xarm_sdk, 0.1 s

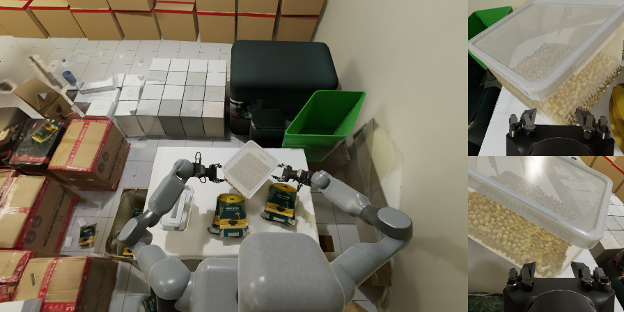R 587 -187 147, 43 64 -63, 90 -28 34, 60. L 558 90 148, 22 -74 -63, -95 -3 -30, 67. Camera 47 52 1307, 48 0 -88, 2 -100 2
right.set_servo_cartesian([587.0, -186.6, 146.7, 152.0, -44.1, 93.2])
right.set_gripper_position(571)
left.set_servo_cartesian([558.0, 89.8, 148.0, -154.6, -45.5, -106.9])
left.set_gripper_position(635)

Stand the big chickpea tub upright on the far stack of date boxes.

right.set_servo_cartesian([553.0, -177.5, 164.5, 151.0, -47.1, 95.5])
right.set_gripper_position(522)
left.set_servo_cartesian([539.8, 33.8, 172.7, -150.7, -47.6, -113.7])
left.set_gripper_position(571)
